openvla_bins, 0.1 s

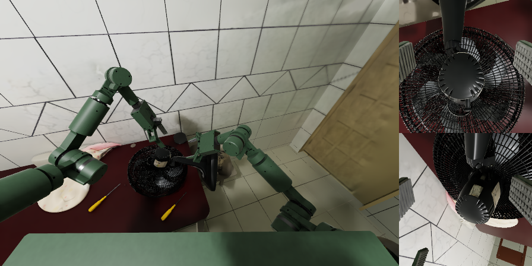R -58 90 735, -62 27 73, -7 92 -40, 85. L -178 38 696, 36 69 63, 5 66 -75, 85. Base. Camera 847, 0 -74 -68

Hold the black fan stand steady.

128 128 128 128 128 128 255 128 128 128 128 128 128 255 130 127 128
